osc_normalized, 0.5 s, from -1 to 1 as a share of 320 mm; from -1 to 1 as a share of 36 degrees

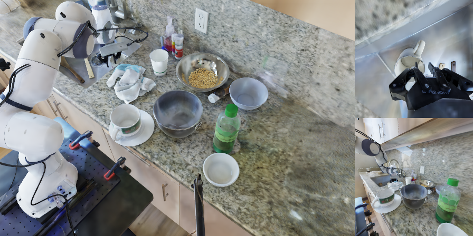R 609 382 85, -4 1 -100, -91 41 4, 40. Camera -66 -632 1181, 45 37 -81, 63 -78 -1

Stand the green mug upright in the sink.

[0.002, -0.002, 0.065, 0.000, 0.000, 0.000, 0.11]
